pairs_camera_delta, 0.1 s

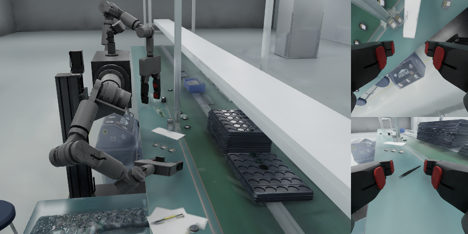R -34 243 1773, 26 4 96, 96 10 -26, 106. L -165 -121 2263, -1 94 34, -60 27 -76, 106. Camera 879, 0 -94 -34

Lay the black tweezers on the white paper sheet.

R: position x=+1 y=+1 z=+2 rotation rx=-0.3 ry=-0.1 rz=+0.0 | L: grip=-1
